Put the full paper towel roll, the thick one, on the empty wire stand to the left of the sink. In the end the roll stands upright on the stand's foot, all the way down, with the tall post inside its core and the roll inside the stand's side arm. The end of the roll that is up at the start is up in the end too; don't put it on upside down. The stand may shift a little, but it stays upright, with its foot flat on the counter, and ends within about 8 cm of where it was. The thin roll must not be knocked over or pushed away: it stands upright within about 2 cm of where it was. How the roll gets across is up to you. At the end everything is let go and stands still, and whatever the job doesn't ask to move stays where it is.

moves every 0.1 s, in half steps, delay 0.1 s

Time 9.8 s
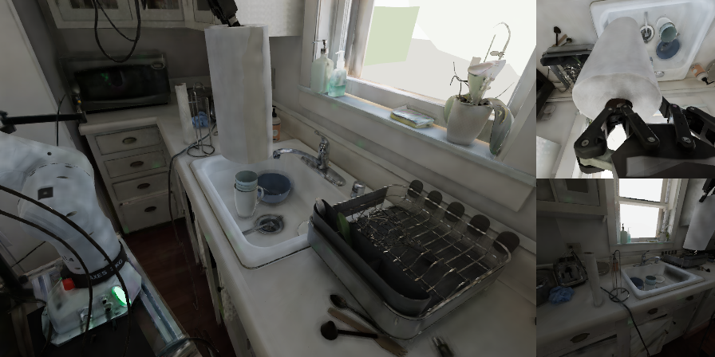C533 R478510418543588519460500591046e361503342

R430432662504454503490
R428436661504454503490
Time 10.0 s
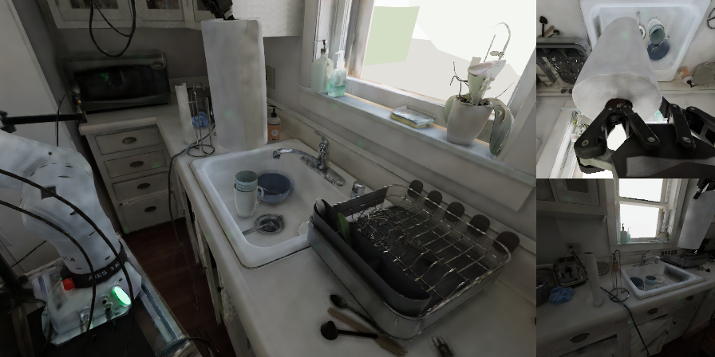C533 R473508429541588523452500587046e364502343

R428438663506454503490
R429440666506454501490
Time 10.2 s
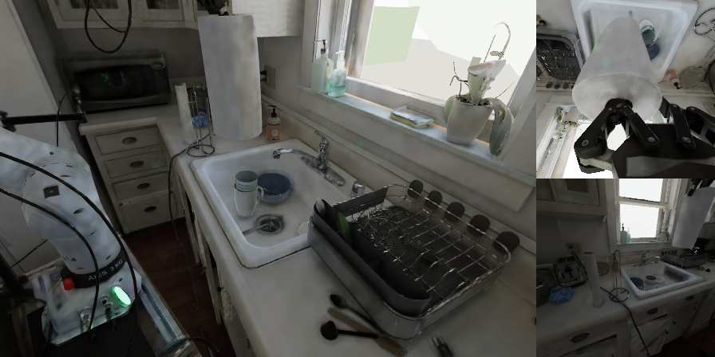C533 R468507440539588527444500583046e367501344

R431440668506454501490
R433440672508454499490
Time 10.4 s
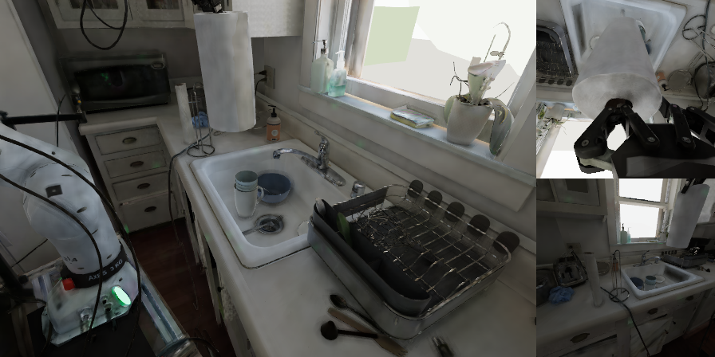C533 R463506451537588530437500578046e370499347

R432440674508454499490
R432442674508452499490
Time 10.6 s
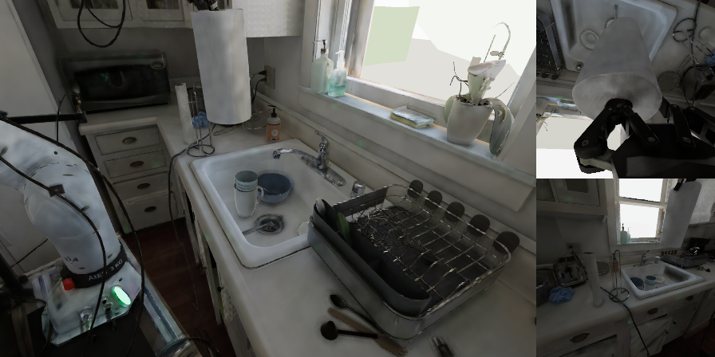C533 R458505463535588534431500572046e374497350

R430444676508452499490
R430446676510452499490
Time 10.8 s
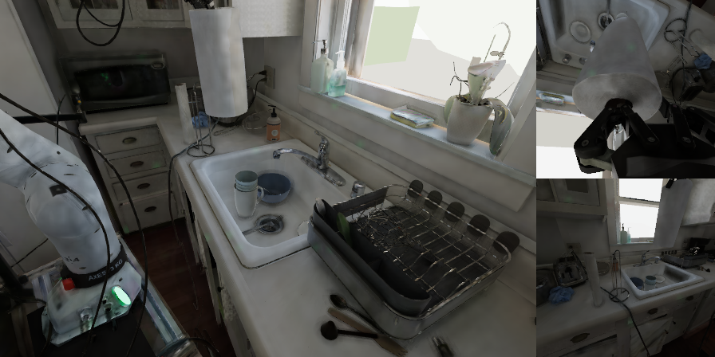C533 R453504474532587537424500565046e378496354

R430448678510454499490
R436450662508456499490
